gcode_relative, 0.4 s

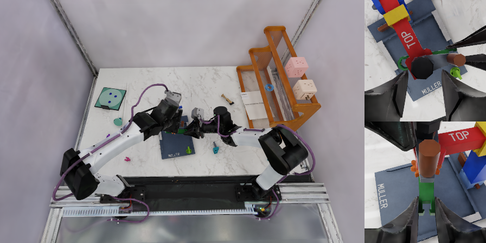R 268 14 110, 14 96 -24, 99 -14 0, 20. L 267 75 179, 62 -27 -74, -34 -94 6, 43. Camera -167 28 953, 50 0 -87, -1 -100 -1

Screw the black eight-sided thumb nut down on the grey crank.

T1 G91 G1 X0.0 Y0.0 Z0.0 A0.0 B0.0 C0.0 S0.0
T2 G91 G1 X0.0 Y0.0 Z0.0 A0.3 B0.7 C14.6 S42.5
